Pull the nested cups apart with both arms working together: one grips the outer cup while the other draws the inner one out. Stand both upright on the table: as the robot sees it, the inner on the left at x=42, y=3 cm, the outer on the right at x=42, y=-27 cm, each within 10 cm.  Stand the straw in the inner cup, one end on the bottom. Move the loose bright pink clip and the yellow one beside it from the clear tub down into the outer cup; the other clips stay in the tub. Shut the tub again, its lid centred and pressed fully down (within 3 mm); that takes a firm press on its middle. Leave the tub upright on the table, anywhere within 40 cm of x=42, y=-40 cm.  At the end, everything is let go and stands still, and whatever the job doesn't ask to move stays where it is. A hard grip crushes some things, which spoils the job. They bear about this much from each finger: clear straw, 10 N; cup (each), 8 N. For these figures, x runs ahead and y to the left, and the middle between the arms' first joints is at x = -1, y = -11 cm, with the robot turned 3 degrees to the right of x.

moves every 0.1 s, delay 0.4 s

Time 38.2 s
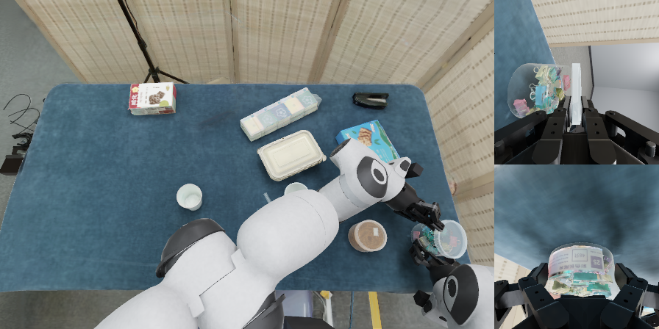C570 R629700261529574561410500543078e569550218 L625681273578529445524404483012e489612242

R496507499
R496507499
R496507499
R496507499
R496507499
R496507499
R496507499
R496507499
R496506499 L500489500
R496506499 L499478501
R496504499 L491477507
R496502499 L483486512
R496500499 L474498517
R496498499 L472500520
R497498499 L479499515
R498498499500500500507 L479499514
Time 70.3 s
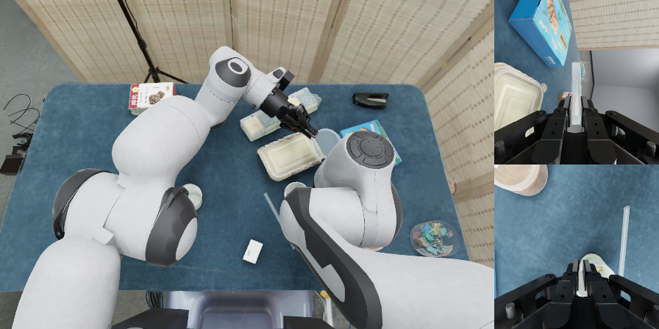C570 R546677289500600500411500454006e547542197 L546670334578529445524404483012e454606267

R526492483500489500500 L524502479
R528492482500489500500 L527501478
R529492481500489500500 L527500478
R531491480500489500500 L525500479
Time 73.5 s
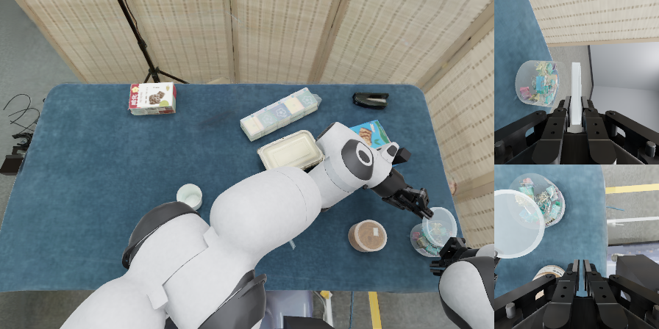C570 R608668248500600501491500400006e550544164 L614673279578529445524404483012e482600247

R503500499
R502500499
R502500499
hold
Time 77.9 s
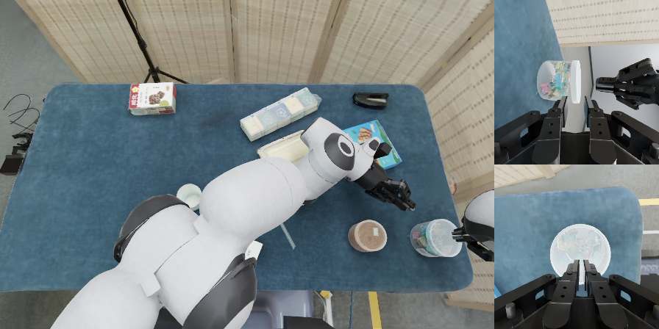C570 R631675267500600499494499400006e564543199 L606678285579529445524404484022e478601251

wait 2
R497515501 L488499498501496506509
R494530503 L477499496501492512509
R496528503 L480497495501493510507
R499517503 L482497494501493509500
R501508502 L479504497501490512500
R502509500 L469501494501489515500
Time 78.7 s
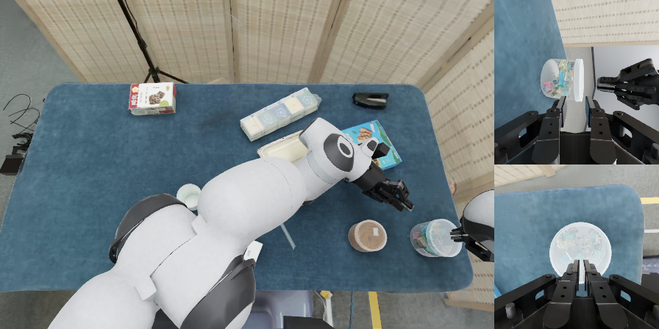C570 R630678267499600500494500400006e564544201 L603678285578534448530406484028e478597250

R501510500 L470495492501489515500
R501511500 L471501494501490515500
R501512500 L471505493502490515500
R501514499 L470502494501490515500
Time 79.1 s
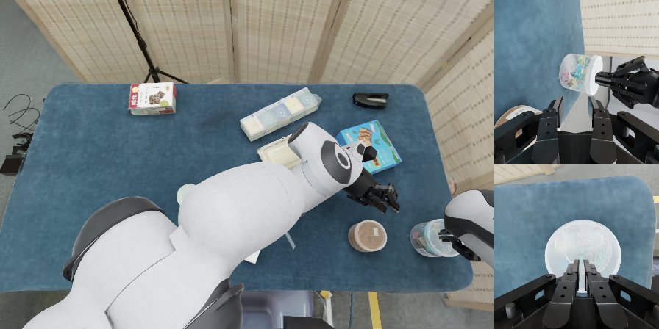C570 R629684268499600500494500400006e566545207 L593678284577548458547413488031e474582244

R501515499 L469501494501489516500
R501516499 L469502493501490516500
R501518499 L469504494502490515500
R501517499 L469503494502490515500
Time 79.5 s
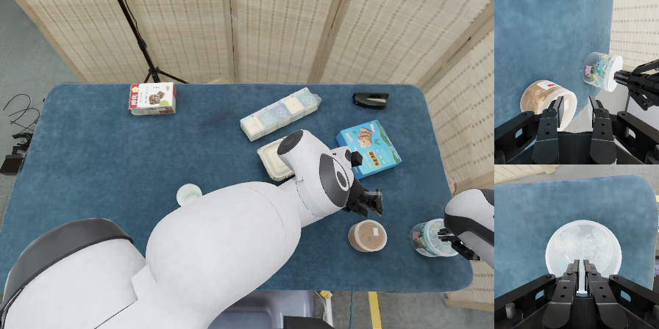C570 R629685268499600500494500400006e566546208 L580678281570564470566425495031e469568234

R501517499 L469504494501489515500
R501516499 L470504494501489515500
R501515499 L470504494502490515500
R502515499 L470505495502490516500
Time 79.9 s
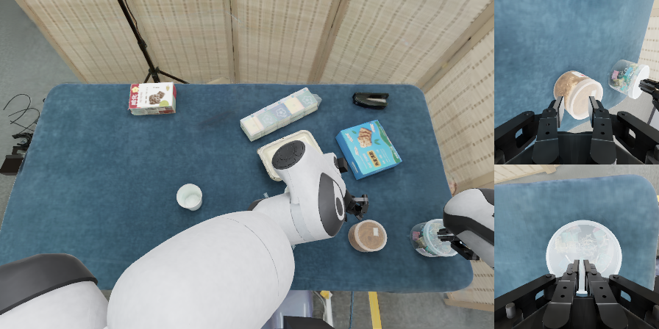C570 R629686268498600501494501400006e566546208 L567679279558579481581442505031e466560225

R502514498 L471504495501489516500
R502513498 L471505495502489515500
R502512498 L471505495502490515500
R502511499 L483503497501494509500
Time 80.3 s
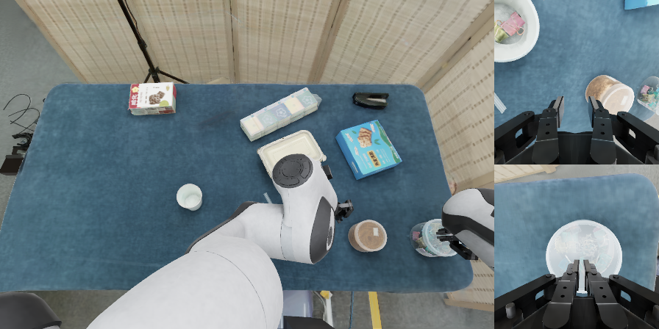C570 R629686268498600501494500400006e566546209 L554681276541591490590461518031e463555218

R502511499 L487502498501495508500
R502510499 L485503498501494508500
R502510498 L483504497501494510500
R502510498 L492500498501496505500
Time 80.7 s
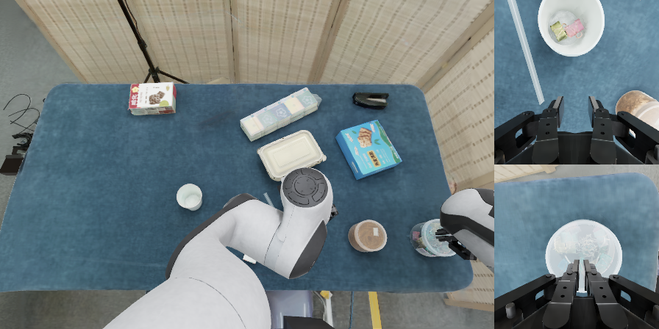C570 R629687268498600500494500400006e566546210 L542683274522597497593480531031e461552213

R502510498 L494500500501497504500
R502510498 L493501499501497504500
R502510498 L492502498501497505500
R501510498 L494501499501497504500
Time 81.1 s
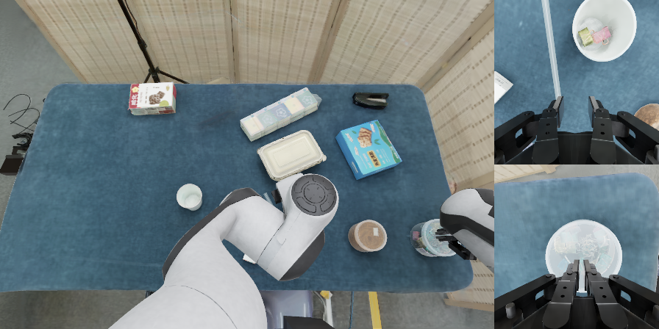C570 R629687268499600501494500400006e566546210 L535685273511599499592490538031e460552211

R501510498 L495501499500497503500
R501510498 L495501499500497503500
R501510498 L495501499501498504500
R501510498 L497500499501499503500
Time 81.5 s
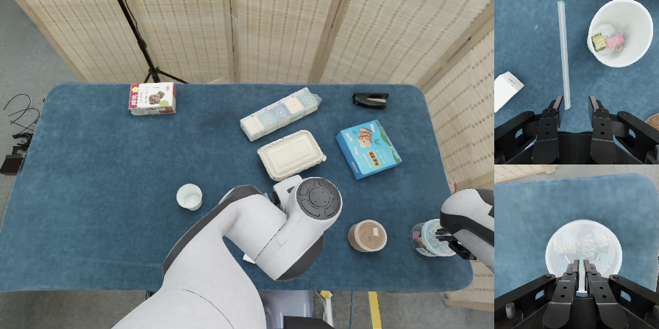C570 R629687268499600501494500400006e566546210 L532686273506600500591495541031e460551211

R501510498
R501510498
R501510498
R501510498 L502499500
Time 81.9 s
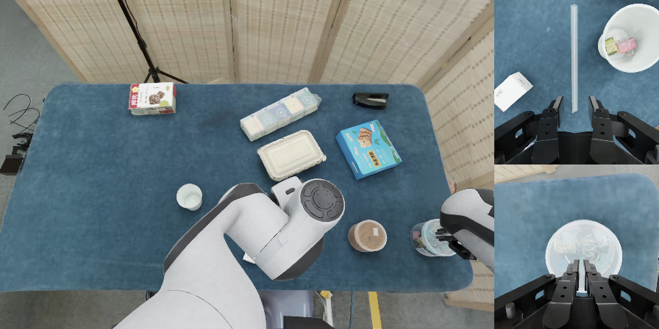C570 R629687268499600501494501400006e566546210 L529686272500600500590500544031e461551210

R501510498
R501510498
R501510498
R501510498
R501510498
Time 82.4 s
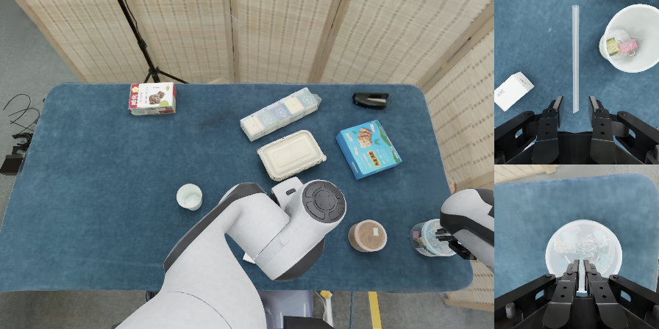C570 R629687268499600501494501400006e566546210 L529686272500600500590500544031e461552210

R501510498
R501510498
R501510498
R501510498
R501499498 L499516500
R501487498 L499531500
R501485498 L499531501
R498475499 L500524501
R496470499 L500519500
R496478499 L499516501
R494478499 L500514501
